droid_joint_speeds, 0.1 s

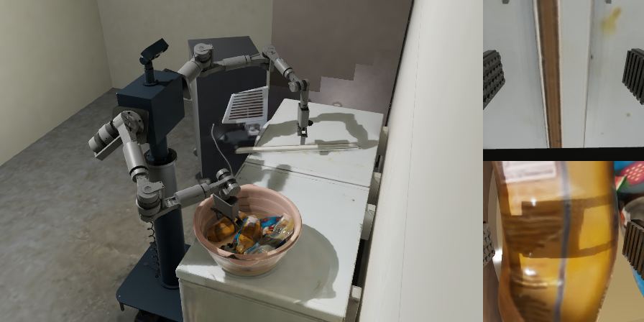R joints -44 43 48 -99 88 80 -20, 414 -282 79, -6 27 -96, 94 -32 -15, 81. L joints 12 40 -4 -79 -98 71 -62, 531 484 59, 1 0 -100, 40 -92 0, 79. Camera 903 -1476 1269, -28 78 -56, 94 34 0

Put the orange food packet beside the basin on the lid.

[-0.04, 0.06, -0.03, 0.01, -0.08, -0.05, 0.02, 0.00, 0.00, 0.00, 0.00, 0.00, 0.00, 0.00, 0.00, 0.00]
